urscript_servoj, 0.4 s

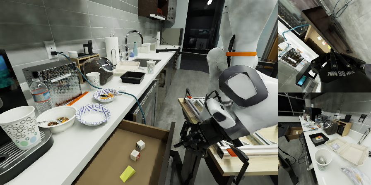R joints 2 3 61 -157 -79 130 104, 280 269 -4, 66 -23 -71, -26 82 -51, 0. Camera 426 613 377, -1 -90 -43, -100 1 0
servoj([0.0302, 0.0586, 1.0630, -2.7471, -1.3809, 2.2775, 1.8109])
rq_move(255)

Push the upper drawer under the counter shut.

servoj([0.1798, 0.4614, 0.8806, -2.5971, -1.5959, 2.0613, 1.9831])
